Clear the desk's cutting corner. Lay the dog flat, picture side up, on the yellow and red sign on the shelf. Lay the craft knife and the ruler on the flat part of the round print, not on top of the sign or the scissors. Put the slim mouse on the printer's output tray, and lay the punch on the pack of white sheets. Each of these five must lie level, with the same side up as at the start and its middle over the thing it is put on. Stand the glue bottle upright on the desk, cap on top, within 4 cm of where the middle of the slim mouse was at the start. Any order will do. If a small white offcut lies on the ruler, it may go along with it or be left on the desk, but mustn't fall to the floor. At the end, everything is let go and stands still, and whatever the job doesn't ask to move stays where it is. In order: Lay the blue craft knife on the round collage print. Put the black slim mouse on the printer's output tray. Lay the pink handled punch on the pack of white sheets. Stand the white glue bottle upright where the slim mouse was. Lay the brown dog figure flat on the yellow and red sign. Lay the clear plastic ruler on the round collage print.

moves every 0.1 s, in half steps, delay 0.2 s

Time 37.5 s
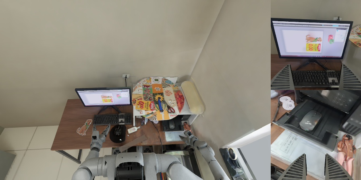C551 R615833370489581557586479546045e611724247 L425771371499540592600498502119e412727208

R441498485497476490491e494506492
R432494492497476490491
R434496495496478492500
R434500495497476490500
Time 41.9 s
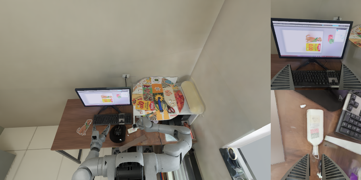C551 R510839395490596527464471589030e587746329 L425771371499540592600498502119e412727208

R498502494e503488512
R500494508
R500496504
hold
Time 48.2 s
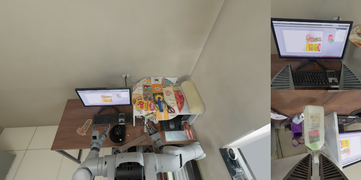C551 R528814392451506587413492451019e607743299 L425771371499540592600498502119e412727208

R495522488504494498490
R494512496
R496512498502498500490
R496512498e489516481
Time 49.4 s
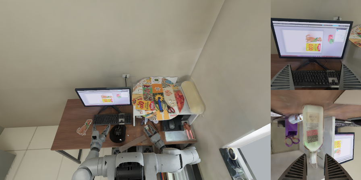C551 R526819390443501582418501443046e600752294 L425771371499540592600498502119e412727208

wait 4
R513498479
R526494459
R537492446
R539488444
R528494463e514488459
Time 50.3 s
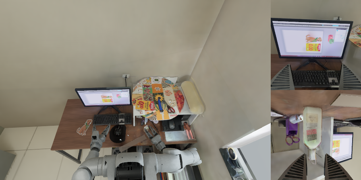C551 R528819385443500582418502443046e602751291 L425771371499540592600498502119e412727208

R524492469e514488457
R522498457
R520500455
R522494471
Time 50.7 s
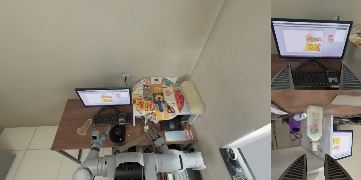C551 R534816377443500582418501443046e605748284 L425771371499540592600498502119e412727208

R515492481
R511494485e506492470
R509492486e504494468
R509506472
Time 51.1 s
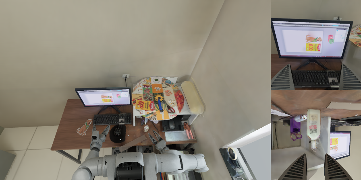C551 R537814374443500582418502443046e606746281 L425771371499540592600498502119e412727208

R507506480
R505498488
R507494490
R509494490e503494476
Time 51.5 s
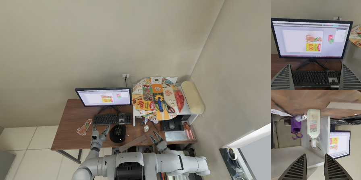C551 R538814370443501582418502443046e607745276 L425771371499540592600498502119e412727208

R506494492e501496474
R501508482
R499506490
hold
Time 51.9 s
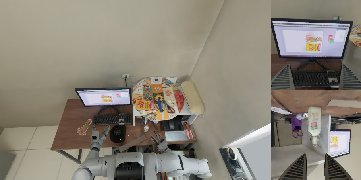C551 R539813369443500582418501443046e607745274 L425771371499540592600498502119e412727208

hold
hold
L482516507503494490500
L465532514503486480500
L451542521505480474489
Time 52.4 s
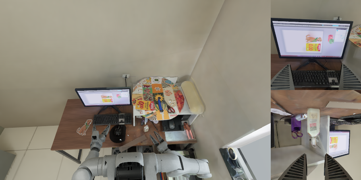C551 R539813369443500582418501443046e607745273 L425772371499540592600497503119e413727208

L447542525508480470489
L461530518507486480500
L459528518505486480495
L453538522505482474494
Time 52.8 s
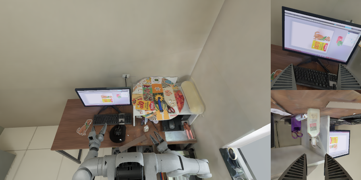C551 R539813369443500582418501443046e607745273 L417780375495538592597479514107e419734210

L461530518505486480500
L461528518507484480494
L453536522507482474494
L461530518505486478500
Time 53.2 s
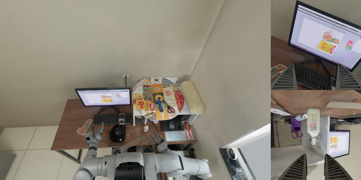C551 R539813369443500582418501443046e607745273 L409787378491536593591465523099e424741213

L459528520505486480493
L453538522505482474493
L463532518505486480500
L463532518505486480494
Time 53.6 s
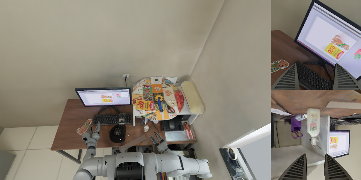C551 R539813369443500582418501443046e607745273 L401795381486535593581450531088e428747217

L453538522507482474494e498530532
L463528518505484478500e491522526
L459530518505484480493
L453540522505482474493
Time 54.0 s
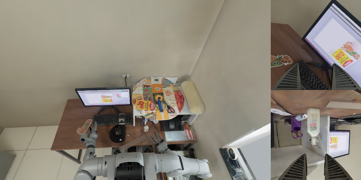C551 R539813369443500582418501443046e607745273 L393803385481535592567436538080e431754224

L461532518505486480500
L463530518505486480494
L455540522505482474494e488524535
L465532518505486480500e482518529
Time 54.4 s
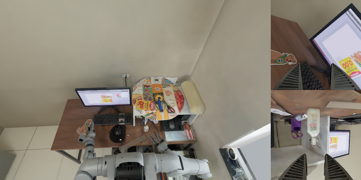C551 R539813369443500582418501443046e607745273 L386809387478535591554427541071e431758229

L461530518505486482494
L453540522505482474493
L461530518505486480500
L465532520505486480494
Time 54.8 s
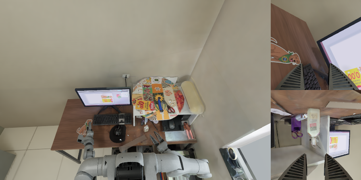C551 R539813369443500582418501443046e607745273 L378817391473536590537418544061e429762235

L455542522505482474494e484518541
L465532518505486478500e480514531
L459530518505486480493
L455536520505484476493
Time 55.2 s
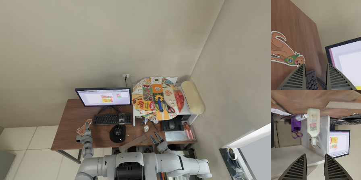C551 R539813369443500582418501443046e607745273 L371824394470537588518412544052e429766243

L463530518503486480500
L471524519503490484495
L473524515505490484495
L477522513503490486500
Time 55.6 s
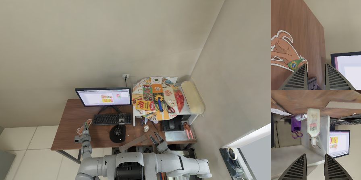C551 R539813369443500582418501443046e607745273 L362831397466540585500409542042e427769250

L483518513503492488500
L487512509502496492500e483502513
L488510507502496494500e483500509
L486508505500496496500
